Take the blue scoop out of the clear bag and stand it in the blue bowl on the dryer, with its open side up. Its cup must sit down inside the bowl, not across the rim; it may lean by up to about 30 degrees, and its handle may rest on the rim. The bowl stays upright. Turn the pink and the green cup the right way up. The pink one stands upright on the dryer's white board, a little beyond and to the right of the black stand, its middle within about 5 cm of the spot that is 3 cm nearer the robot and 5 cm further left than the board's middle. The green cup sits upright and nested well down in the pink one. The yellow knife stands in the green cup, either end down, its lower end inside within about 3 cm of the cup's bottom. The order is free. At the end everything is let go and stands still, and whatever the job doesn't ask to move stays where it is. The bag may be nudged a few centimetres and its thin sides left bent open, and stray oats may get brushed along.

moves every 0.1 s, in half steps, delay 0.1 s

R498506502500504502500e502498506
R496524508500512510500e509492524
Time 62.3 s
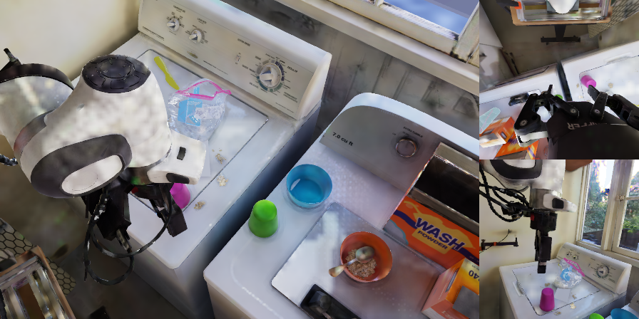C557 R468668327499600498443501582088e375585257

R491552518501526520500e522486553
R487584528501542532500e542480583
R485614536503558544500e567476606
R483638546504570556500e599478617
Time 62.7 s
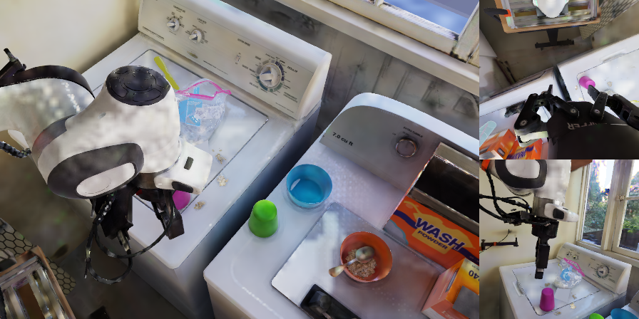C557 R465677330485599501457493590088e380583264

R484650556508582566500e629484616
R486650566512592572500e655494601
R490638578516598578500e674506575
R495616588518602583500e683518543
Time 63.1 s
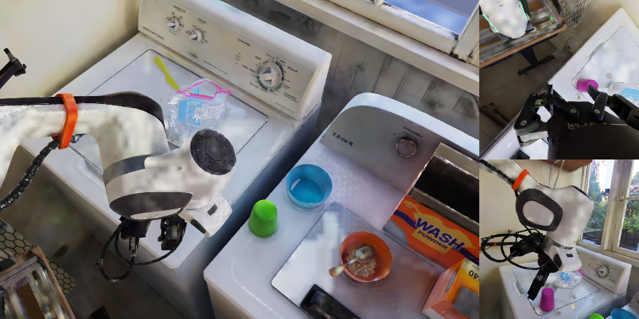C557 R461699338456588520505480598088e396581278

R507588596522600583500e682530513
R523558599524596581500e670538489
R539530591524588575500e651542468
R550506585524578567500e628542450
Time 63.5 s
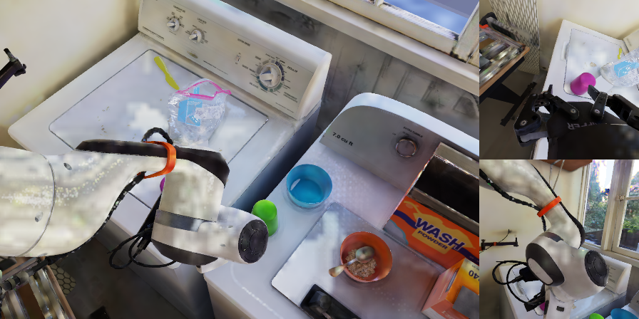C557 R461712351444563554556482581088e419585280

R552488574524566557500e602538443
R544484553519546541500e571530454
R529486535509526524500e541518471
R517488523504514514500
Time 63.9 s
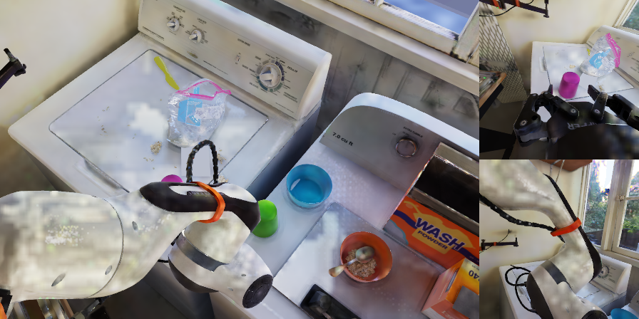C557 R466711358449543574579490560088e431589275

R510488516500506506500
R508490512498506504500
R508490510498504502500
R508492506498504502500
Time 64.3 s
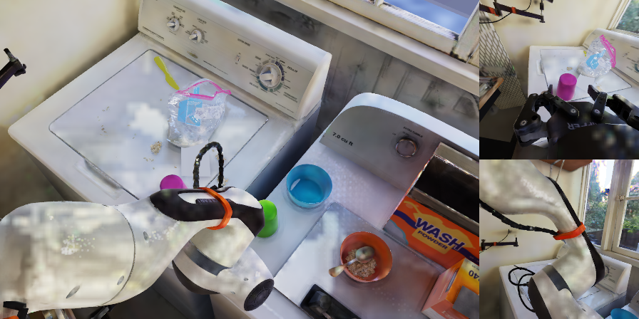C557 R467711360449541575580491559088e434590273

R508494504
R506496500
hold
hold
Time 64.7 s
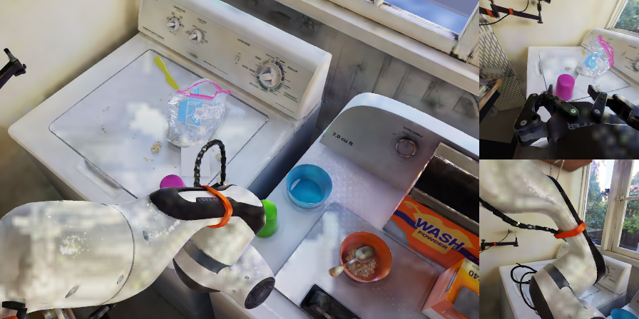C557 R468710360450541576581492558088e434590273

hold
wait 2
R488524514498500500500
R479548527
R473558533
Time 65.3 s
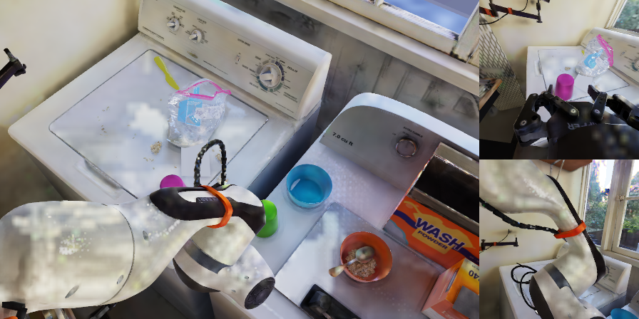C557 R468711361451542576581492558088e435591273

R463560541
R463554541502498504500
R467548537
R473540533
